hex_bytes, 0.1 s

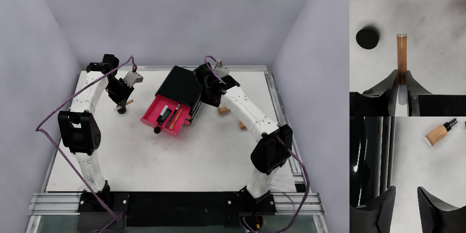R 150 758 537, 18 79 59, 93 6 -36, 30. L -239 810 554, 29 94 18, 67 -6 -74, 12. Camera 965, 0 86 51, 100 0 0

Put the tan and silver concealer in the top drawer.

82286B84281680E7E9AC48578767CF82A8207D1FFF
